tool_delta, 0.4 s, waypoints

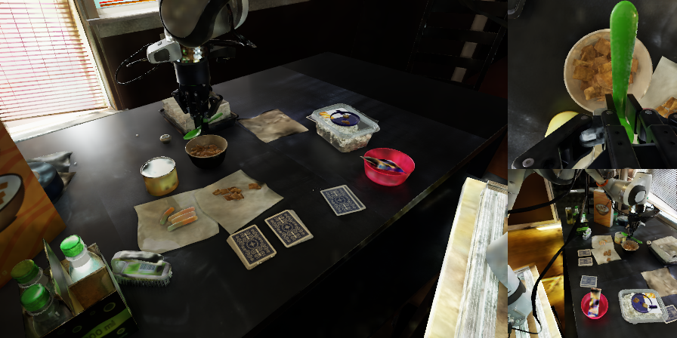R -144 352 657, 1 100 1, 89 0 -45, 16. Camera 486, -2 60 80, 100 3 0

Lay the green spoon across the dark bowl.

R498497504500499500484
